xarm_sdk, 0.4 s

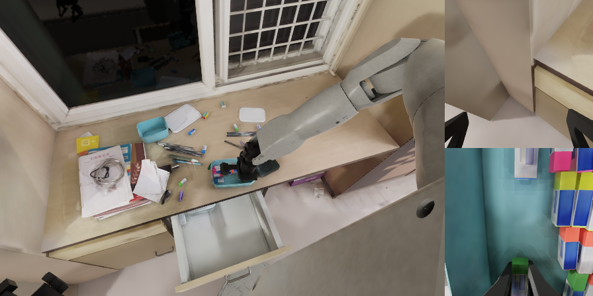R 326 -394 21, 10 8 -99, 62 -79 0, 14. L 607 271 154, 80 5 -60, -3 -99 -12, 89. Base. Head -57 58. Camera 183 -18 866, 29 -45 -84, -84 -55 0
right.set_servo_cartesian([326.1, -393.9, 21.5, -179.8, -7.2, 38.2])
right.set_gripper_position(136)
left.set_servo_cartesian([607.0, 270.9, 153.5, -168.7, -52.1, -10.5])
left.set_gripper_position(840)
base.move(0.0, 0.0, 0.0)
head.move(-56.7, 57.5)

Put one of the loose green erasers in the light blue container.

right.set_servo_cartesian([327.0, -393.4, 21.8, -179.8, -7.2, 38.2])
right.set_gripper_position(278)
base.move(-0.3, 0.1, 0.0)
